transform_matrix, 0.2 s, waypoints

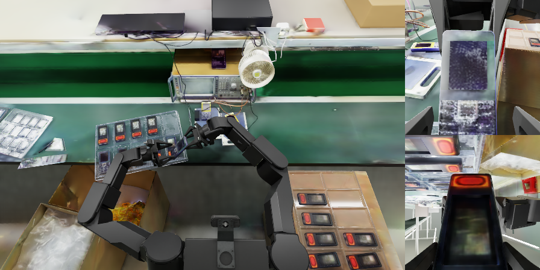R 488 163 898, -23 85 -48, -97 -26 0, 53. L 464 234 865, 25 -96 -9, -97 -25 2, 67. Camera -123 48 1860, 56 3 -83, 2 -100 -3
right matrix: 0.124 -0.965 -0.231 0.488 -0.461 -0.262 0.848 0.163 -0.879 0.001 -0.477 0.898; gripper: 0.053
left matrix: 0.040 -0.968 0.249 0.464 -0.078 -0.252 -0.965 0.234 0.996 0.019 -0.086 0.865; gripper: 0.067

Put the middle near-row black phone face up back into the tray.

right matrix: 0.125 -0.965 -0.230 0.488 -0.460 -0.262 0.848 0.163 -0.879 -0.001 -0.477 0.898; gripper: 0.042
left matrix: 0.029 -0.966 0.257 0.471 -0.088 -0.259 -0.962 0.224 0.996 0.005 -0.093 0.866; gripper: 0.068
